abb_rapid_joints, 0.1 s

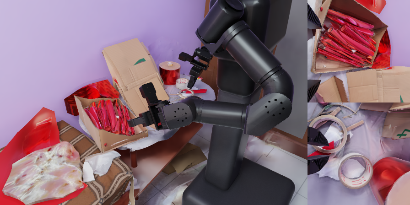R joints -4 -34 21 -109 -85 71 -60, 337 -217 52, 28 -3 -96, 17 -98 8, 19. L joints 54 9 27 -134 10 23 -29, 262 332 156, 78 -22 -59, -28 -96 0, 94. Camera -333 953 799, 53 -65 -55, -77 -63 0
T_ROB_R: MoveAbsJ [-3.5,-33.6,21.3,-108.9,-84.8,70.5,-60.2], vmax, fine, tool0;
T_ROB_R: g_MoveTo 19.2;
T_ROB_L: MoveAbsJ [53.9,9.4,26.6,-134.5,9.7,22.7,-29.5], vmax, fine, tool0;
T_ROB_L: g_MoveTo 94.4;

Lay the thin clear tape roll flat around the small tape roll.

T_ROB_R: MoveAbsJ [-4.9,-33.4,23.2,-106.2,-81.6,69.4,-57.1], vmax, fine, tool0;
T_ROB_R: g_MoveTo 20.0;
